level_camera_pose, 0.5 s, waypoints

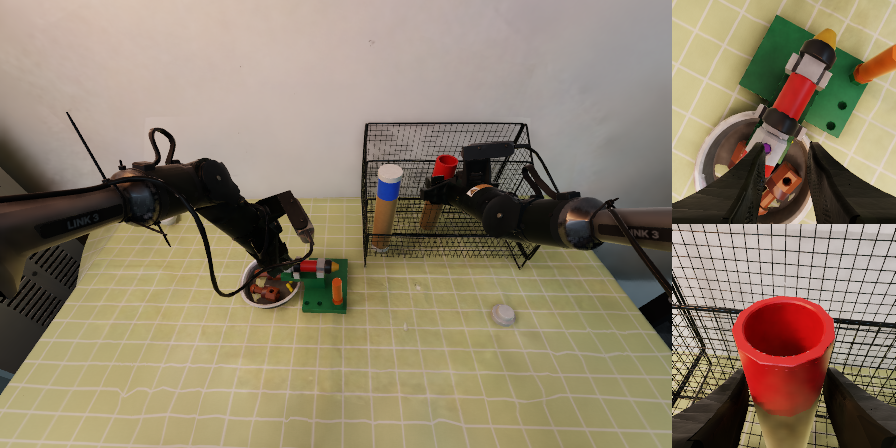R 213 374 472, -12 42 90, 99 1 13, 48. L -109 430 322, 32 93 16, 43 1 -90, 25. Camera 548, -2 73 69, 100 2 0
R553594368488542590599501513048 L473607330532593516543501410025

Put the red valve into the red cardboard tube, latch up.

R553593368488542590599500514005
